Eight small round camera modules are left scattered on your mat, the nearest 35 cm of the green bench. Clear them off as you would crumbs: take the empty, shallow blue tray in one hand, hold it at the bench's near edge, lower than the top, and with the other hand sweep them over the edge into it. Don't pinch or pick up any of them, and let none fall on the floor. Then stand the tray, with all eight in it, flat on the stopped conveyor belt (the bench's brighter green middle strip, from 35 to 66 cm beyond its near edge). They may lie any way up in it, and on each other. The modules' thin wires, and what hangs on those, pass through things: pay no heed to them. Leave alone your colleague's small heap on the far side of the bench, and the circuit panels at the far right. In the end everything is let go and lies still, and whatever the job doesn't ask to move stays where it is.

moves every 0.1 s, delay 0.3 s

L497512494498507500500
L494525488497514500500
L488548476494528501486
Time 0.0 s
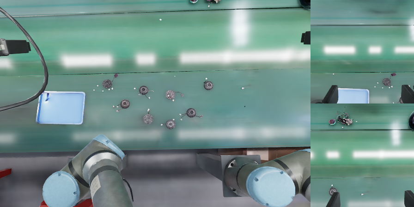C579 R598612312500588548600498503088 L410612308502588547600497502088

L484561470492536503486
L480572464491542505475
L480574463491543505488
L480576462492544506479
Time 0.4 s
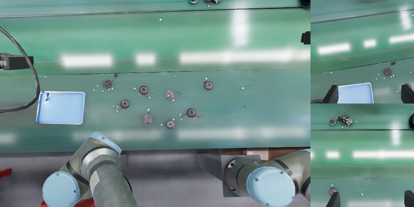C579 R598612312500588548600498503088 L407623302511591541598497479080

L480576462492544507489
L479575463494544509480
L478575463495544510489
L479573464497543510480
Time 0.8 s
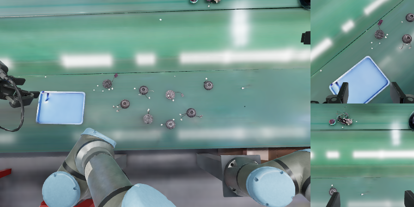C579 R598612312500588548600498503088 L400650289522595521573499432057

L479572464498542510489
L483558471499534508485
L487544478499526506495
L494521490500512503500
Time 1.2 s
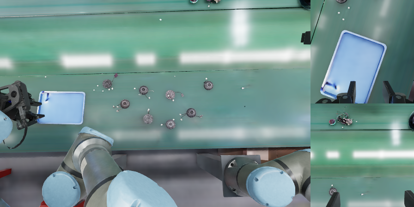C579 R598612312500588548600498503088 L393677275516599504526500404036

L498509495500505501500
hold
hold
hold
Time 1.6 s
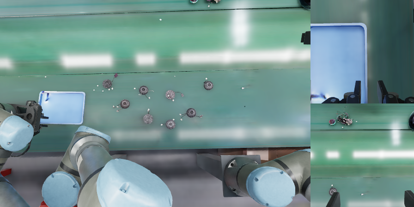C579 R598612312500588548600498503088 L388691268510599500497500400026

hold
L500511500
L500521501
L499536502
L499542503
L500541502
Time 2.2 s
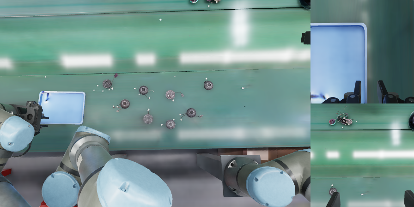C579 R598612312500588548600498503088 L389693268510599500498500400026

L500533502
L500518501
L500507500
hold
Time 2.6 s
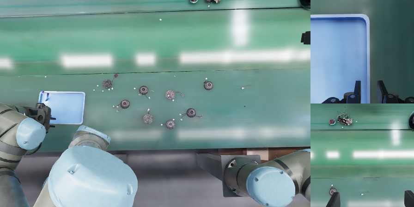C579 R598612312500588548600498503088 L388707269510599500497500400026

hold
hold
hold
L500504500
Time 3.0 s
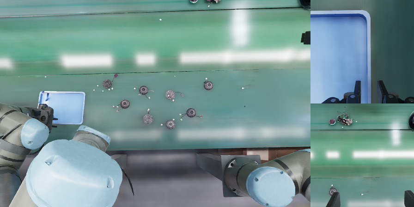C579 R598612312500588548600498503088 L388710269510599500498500400026

L501508500
L501511500
L501509500
L500506500
L500504501
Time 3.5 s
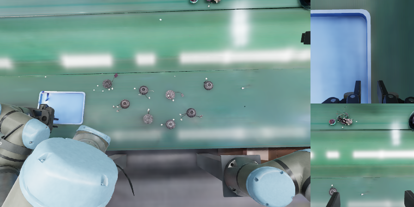C579 R598612312500588548600498503088 L388712269510599500497500400026

L500502501500500500474
L500501500500500500474
L500500500500500500475
L500500500500500500492
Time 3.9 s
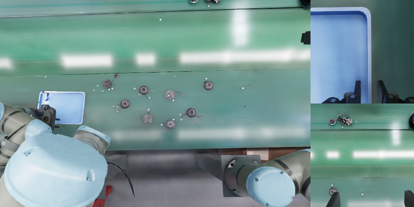C579 R598612312500588548600498503088 L388714269510599500497500400026

L500500500500500500495
L499500500500500500494
L499500500500500500495
hold
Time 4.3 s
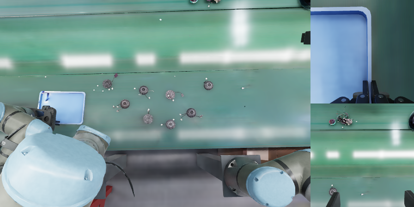C579 R598612312500588548600498503088 L389714269510599500497500400006

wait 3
L499488500
L499475500
L506463503
L514460505
L539473512
L557486518
R493507498499493500500 L573499519501499500494
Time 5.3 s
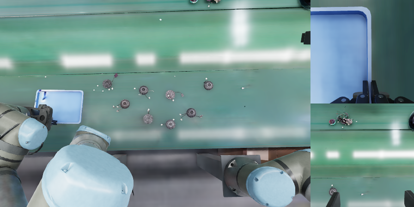C579 R598612312500588548600498503088 L390706269511599500497500400006

R487514495498486500500 L574500516
R474528491496474499493 L576501507502499500495
R467535488495466499493 L576500502
R459543485494459498488 L575499492
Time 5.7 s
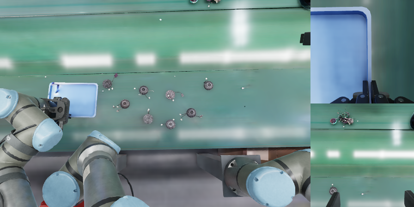C579 R596613311498588547600498508088 L410700275510599500498500400006

R459544485494457498494 L574500486
R458545485494457496489 L571500476501499500495
R458545485495457496494 L570500470
R458545484496457495489 L565500462
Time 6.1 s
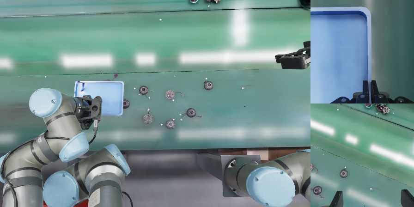C579 R584626307481591537587498549079 L438700276510599502499502400006

R459546484496457495494 L562500456501500500495
R458545485497457494489 L554500448
R459545485498457493494 L550500444502499500495
R459545485499457493490 L542500438
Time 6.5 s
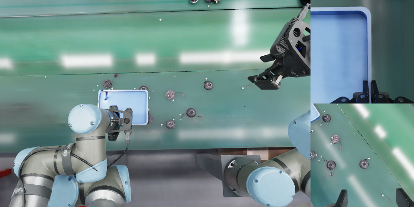C579 R570642301472594518549499587067 L463700265510599503499503400006

R460545485500457493494 L537500434
R459545485501457493489 L530500430501500500495
R460545485501457493494 L526500429
R460545485502457494489 L523500428502499500495
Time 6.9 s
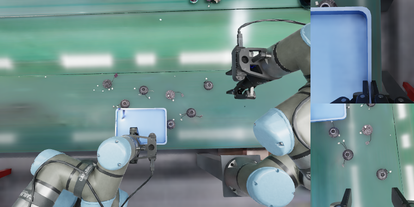C579 R555658295475597500497499600057 L481700244510599504500504400006

R460545485503457494495 L521500428
R460545485504456495489 L521503430
R460545486505457495494 L520507433501500500495
R460546486505457496489 L514522458503500500495
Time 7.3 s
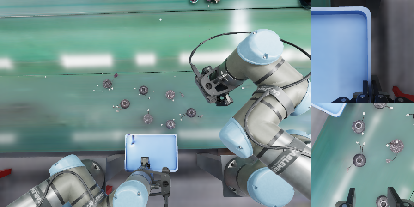C579 R540675289485599491446499584046 L491700218510599506501506400006

R460545486506457496494 L507535482504499500495
R461544486506458497490 L501544502504499500495
R462543486506459498495 L500544504504500500495
R470534489505468499493 L500540506504500500495
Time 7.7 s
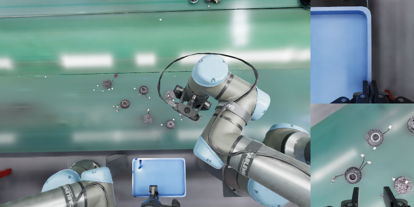C579 R526691284496600493410499543035 L497705198510599508501508400006

R477526492504475500500 L499537505503500501495
R489512497502488500500 L499522503
R495506498501495500500 L499510501
hold
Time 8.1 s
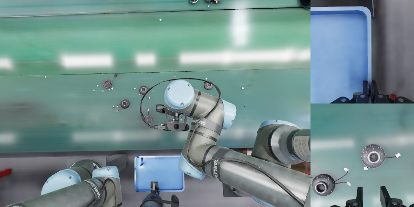C579 R513705279500600499400500498026 L498720199510599513502513401006

hold
hold
hold
R500510500 L500500505
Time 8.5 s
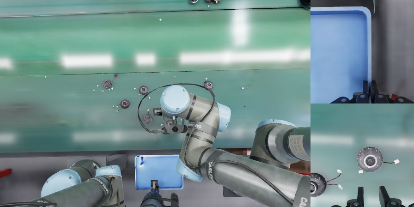C579 R511707278500600500400500490025 L497724200510599514502513401006

R500519499 L500500509
R501522494 L500500512
R501516489 L500499511
R501508482 L500499507
R502504478 L501499503
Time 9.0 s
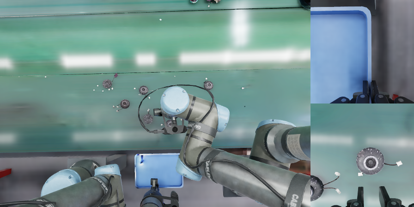C579 R511711278500600500400500490025 L497725202509599514502514401006

R502500472
R502500468
R502499465
R503500465
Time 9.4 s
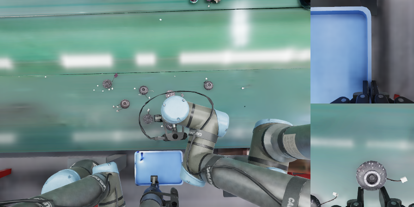C579 R512714272500600500400500490025 L497724204509599514502514401006

R503499466
R503500467499501500500
R503500469499505500500
R504500470500509500500
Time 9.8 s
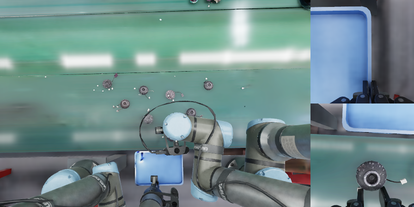C579 R513714259500600501400500490025 L497724204510599514502514401006

R502500469500507500500
R501500467
R500500466
R501500465
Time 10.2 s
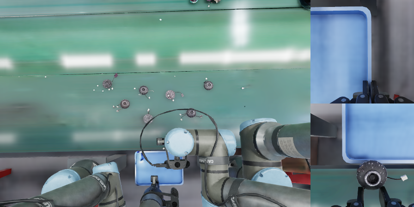C579 R514714248500600500400500497025 L497724204510599514502514401006

R497483484
R493467502500501500500
R479470538500503500500
R470487559500505500500
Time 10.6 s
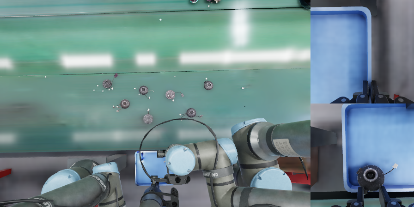C579 R515714235500600500400500498025 L497724204510599514502514401006

R463501577500506499500
R463500575500506500500
R464501575500506500500
R464500573500505500500
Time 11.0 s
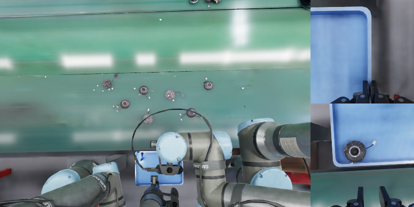C579 R507706250500600500400500502025 L497724204510599514502514401006

R471500559500504500500
R478500546500503500500
R491501522
R496501510
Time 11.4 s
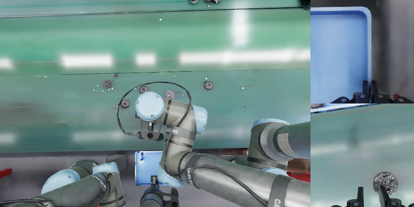C579 R493706276500600500400500509025 L497724204510599514502514401006

hold
hold
hold
R500510500497501500500
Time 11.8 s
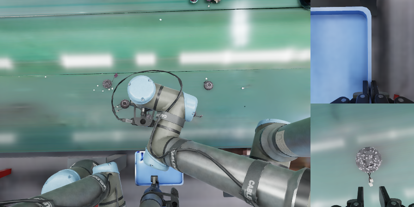C579 R489706284500600500401500511025 L497724204510599514502514401006

R501521499495501501500
R501524494494501501500
R501518489496500501500
R499509481
R497504476
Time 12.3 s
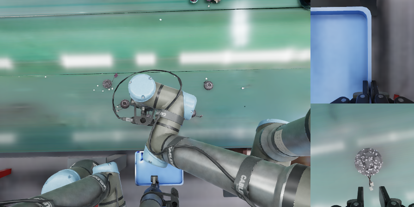C579 R489710284499600496401500512025 L497724204510599514502514401006

R495501469
R495499467
R495500465
R495499466
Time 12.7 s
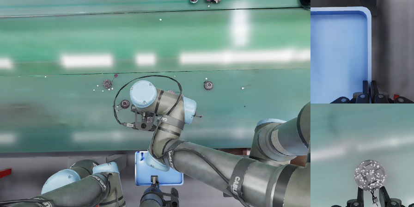C579 R489714277499600494401500512025 L497724204510599514502514401006

R495500466
R495499465
R495500467500497500500
R494500469500493500500
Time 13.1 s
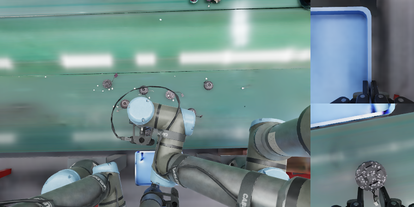C579 R487714265499600494401500512025 L497724204510599514502514401006

R494500471500489500500
R495499470500488500500
R498499468500492500500
R500500466500497500500
